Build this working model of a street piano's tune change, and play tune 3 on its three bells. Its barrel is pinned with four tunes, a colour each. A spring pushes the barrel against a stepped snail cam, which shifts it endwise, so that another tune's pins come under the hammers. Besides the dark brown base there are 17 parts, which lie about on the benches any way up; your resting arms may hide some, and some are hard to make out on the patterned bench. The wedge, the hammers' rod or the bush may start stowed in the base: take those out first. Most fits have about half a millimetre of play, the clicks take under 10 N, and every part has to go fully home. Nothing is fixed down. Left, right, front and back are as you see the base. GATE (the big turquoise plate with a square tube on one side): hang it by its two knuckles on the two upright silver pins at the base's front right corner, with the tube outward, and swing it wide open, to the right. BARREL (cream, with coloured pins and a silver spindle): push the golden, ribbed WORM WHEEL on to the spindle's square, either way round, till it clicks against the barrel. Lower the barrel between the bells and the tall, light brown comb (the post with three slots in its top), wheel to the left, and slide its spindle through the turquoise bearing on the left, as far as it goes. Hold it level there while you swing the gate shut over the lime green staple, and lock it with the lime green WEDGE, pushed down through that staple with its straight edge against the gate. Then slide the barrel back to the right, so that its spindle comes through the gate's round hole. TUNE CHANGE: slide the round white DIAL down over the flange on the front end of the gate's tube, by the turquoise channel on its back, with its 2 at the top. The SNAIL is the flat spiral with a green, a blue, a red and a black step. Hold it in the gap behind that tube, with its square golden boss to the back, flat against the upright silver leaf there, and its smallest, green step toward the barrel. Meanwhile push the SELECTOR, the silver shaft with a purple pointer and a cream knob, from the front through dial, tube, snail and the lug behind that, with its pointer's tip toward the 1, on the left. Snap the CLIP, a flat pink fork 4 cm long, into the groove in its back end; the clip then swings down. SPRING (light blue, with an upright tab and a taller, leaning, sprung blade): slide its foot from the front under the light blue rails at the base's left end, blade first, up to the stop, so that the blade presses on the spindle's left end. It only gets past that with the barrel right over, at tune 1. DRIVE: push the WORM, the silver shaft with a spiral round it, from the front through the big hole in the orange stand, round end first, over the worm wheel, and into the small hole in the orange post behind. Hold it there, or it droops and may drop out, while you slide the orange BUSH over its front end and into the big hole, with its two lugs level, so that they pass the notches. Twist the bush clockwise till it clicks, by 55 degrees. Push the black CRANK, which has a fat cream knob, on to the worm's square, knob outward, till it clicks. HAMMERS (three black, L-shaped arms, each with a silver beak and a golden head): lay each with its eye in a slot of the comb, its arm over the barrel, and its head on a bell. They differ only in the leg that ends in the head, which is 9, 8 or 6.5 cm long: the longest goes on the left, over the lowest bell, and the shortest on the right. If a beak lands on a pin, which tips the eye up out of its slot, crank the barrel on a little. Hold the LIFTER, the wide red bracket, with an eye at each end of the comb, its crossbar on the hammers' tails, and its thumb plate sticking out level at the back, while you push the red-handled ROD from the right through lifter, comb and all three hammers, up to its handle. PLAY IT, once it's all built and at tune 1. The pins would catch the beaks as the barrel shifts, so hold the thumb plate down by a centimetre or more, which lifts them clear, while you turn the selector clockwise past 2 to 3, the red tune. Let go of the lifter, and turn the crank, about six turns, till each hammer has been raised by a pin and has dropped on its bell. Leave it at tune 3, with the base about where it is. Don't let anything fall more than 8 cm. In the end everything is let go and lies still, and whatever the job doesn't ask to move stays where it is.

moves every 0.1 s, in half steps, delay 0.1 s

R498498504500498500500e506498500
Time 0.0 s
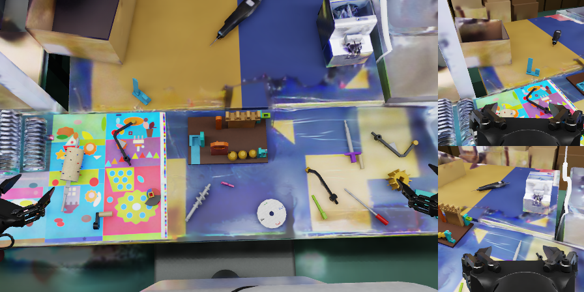C575 R615724295466558574591501541090e586704169 L394724288528558577594499466090e424700163

R489494518502492498500e524494503
R476490537506482494500e548486508
R462488550506472492500e571476515
R447488558506466490500e593466522
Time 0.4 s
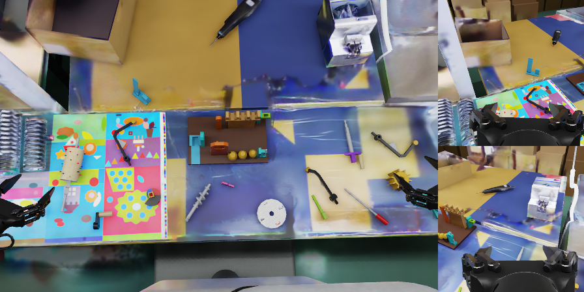C575 R611722300461556573588498548090e592702171 L394724288528558577594499466090e424700163

R435488563506460490500e609452529
R421496558504456490500e620438540
R416506550502454490500e624424552
R410518538500454492500e623412562
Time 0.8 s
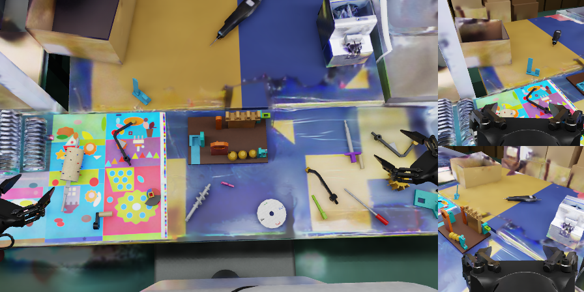C575 R597720313445554563571490570090e612692177 L394724288528558577594499466090e424700163

R415532524496456494500e619398574
R422544508490458494500e610386585
R438554497486464491500e598378595
R456562490484470491500e581372602
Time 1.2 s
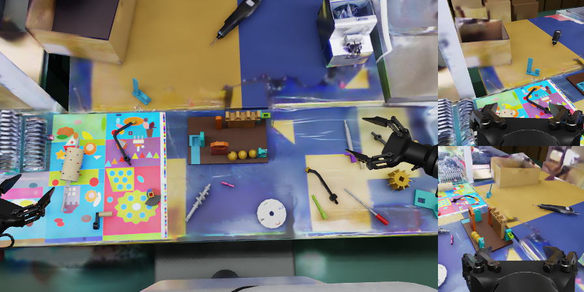C575 R580725318430556545547489587090e634673192 L394724288528558577594499466090e424700163

R479566481482476489500e563368605
R503568478483482485500e545370604
R521564479483486485500e527378603
R537558482485490483500e514386599
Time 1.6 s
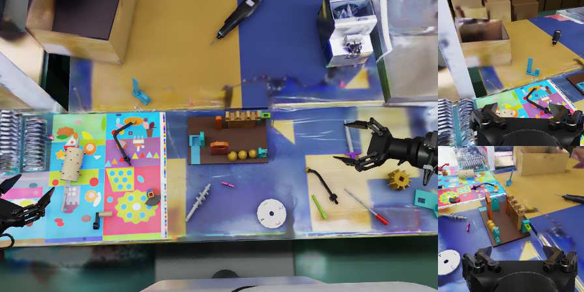C575 R575736315428563529534496594090e646648211 L394724288528558577594499466090e424700163

R550546490489494481500e502396588
R545542486489496483500e492416578
R550528494493500486500e489432560
R542512506497500488500e488448545
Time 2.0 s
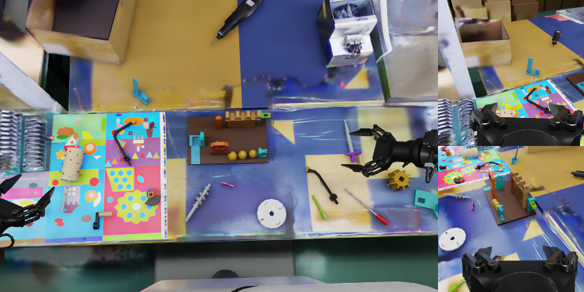C575 R583745313433571522532500595090e647630227 L394724288528558577594499466090e424700163

R528508501496498492500e493470528
R512504499e495488512
R504502498
hold
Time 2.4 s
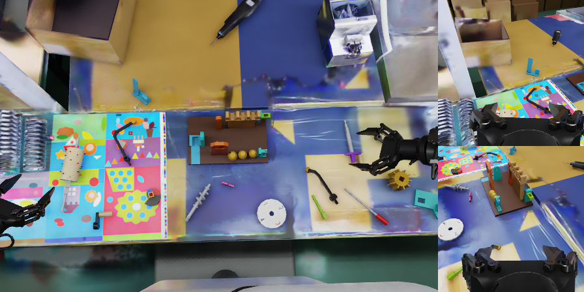C575 R588746314436574520531501595090e645624232 L394724288528558577594499466090e424700163

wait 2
L500496502e496496498
L500488508502504504500e482486493
L501476514506508508500e465472486
L507464522507512512500e449456482
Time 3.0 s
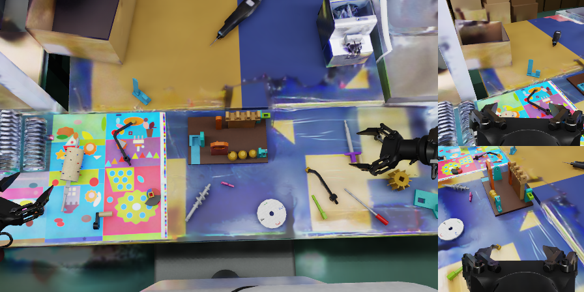C575 R588746314436575520531501595090e645624232 L394722289528557577594501465090e420698163

L515454531509516512500e433442483
L530446539511520513500e419428486
L548448546512522511500e410414492
L570448549512526505500e406404504
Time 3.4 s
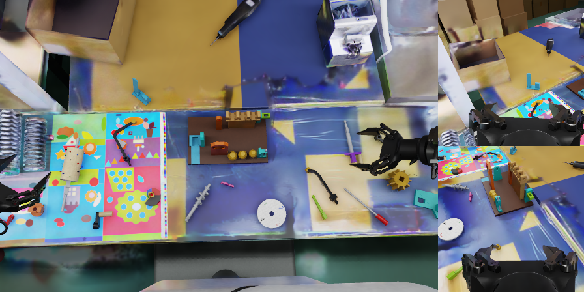C575 R588746314437575520531501595090e645624232 L398711297533552579588512455090e406685160

L592454550510526498500e403394520
L608462549506524492500e404388536
L628474542503524484500e407388556
L638488536497520478500e415392574
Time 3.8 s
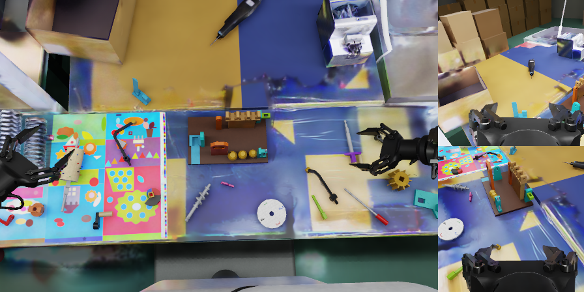C575 R588746314437575520531501595090e645624232 L417699309548544576580514442090e387664166

L643506527489514471500e424400591
L645522515483508467500e437412605
L640542502475502467500e449426618
L633558490469498469500e460444626
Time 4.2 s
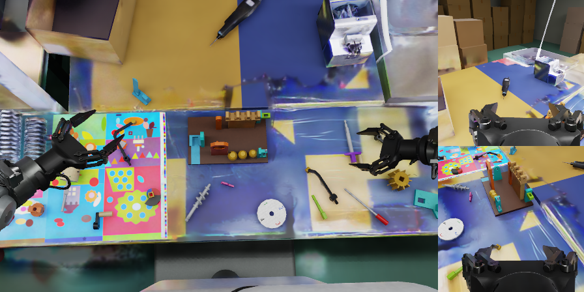C575 R588746314436575520531501595090e645624232 L445699316561536570577492437090e372644186

L623574478463494470500e474462629
L612588463457492474500e486480628
L600596451455490480500e497494620
L587594442457488486500e505506608
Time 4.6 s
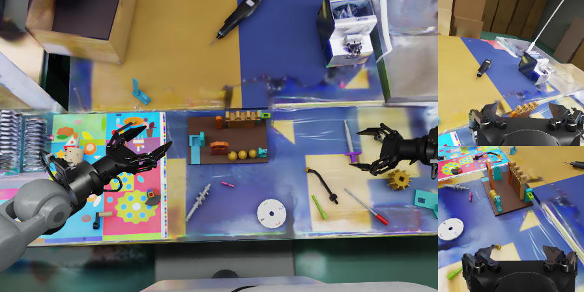C575 R588746314436575520531501595090e645624232 L469714312565541564576460449090e366637211

L573592431456490492500e510512595
L559582431460492494500e512518579
L547568436468492497500e513518563
L532552447476494499500e512516545
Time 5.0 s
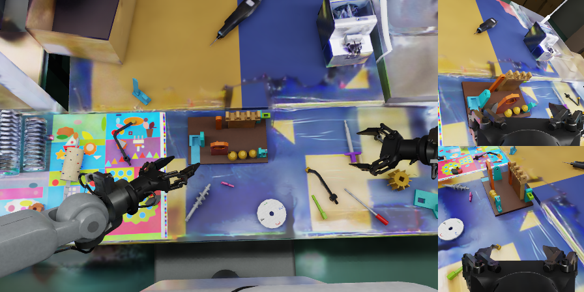C575 R588746314436575520531501595090e645624232 L482732301562555556577443470090e368639230

L522530465486498499500e507510526
L509510486e504504510
L502502494
hold
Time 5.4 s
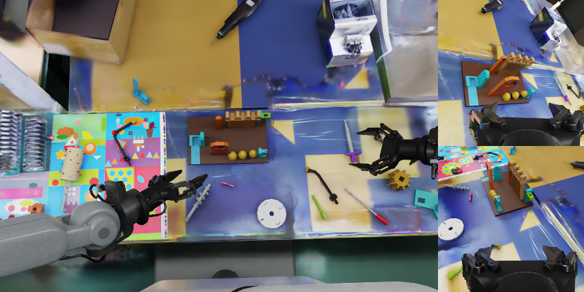C575 R588746314436575520531501595090e645624232 L486737295562559552577441477090e369641236

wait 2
R502504500e500504498
R514512499502498496500e502512494
R532524495502494494500e505524488
R550534492502494492500e507536482
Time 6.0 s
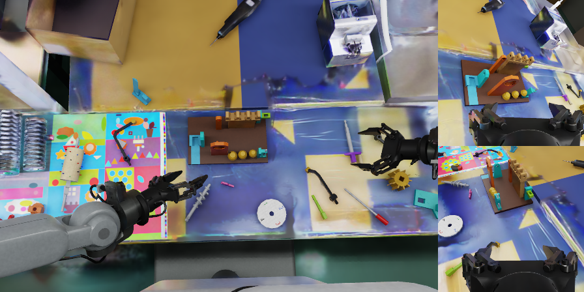C575 R590747314438576520529499596090e645626232 L486737295562559552577441477090e369641235

R577544485503494488500e507540472
R601552471501496486500e508542464
R632556458499498482500e506540454
R657554439495500478500e506534446
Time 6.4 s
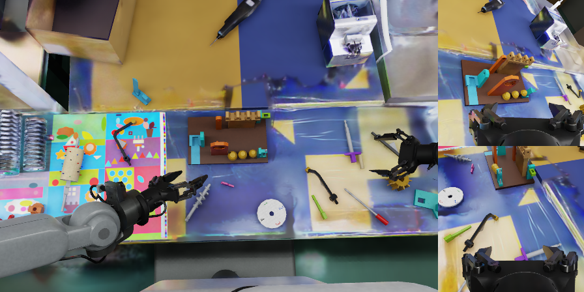C575 R607755310444581518522494597090e647633227 L486737295562559552577441477090e369641235

R676548420493504474500e505526440
R689540403489506471500e503516436
R689524391487508471500e501506440
R677506394487508471500e498498446
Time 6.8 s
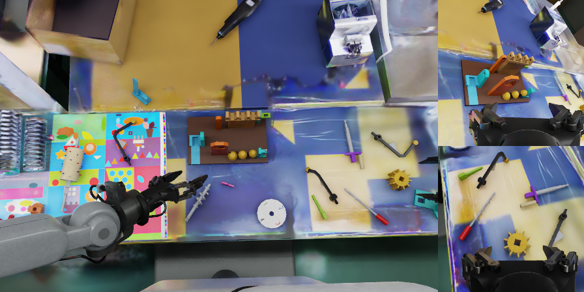C575 R642764294461591513521496598090e647637216 L486737295562559552577441477090e369641235

R653498397487508475500e498492454
R616492413489506481500e498492466
R571492443492504490500e499494478
R529496475e498498490
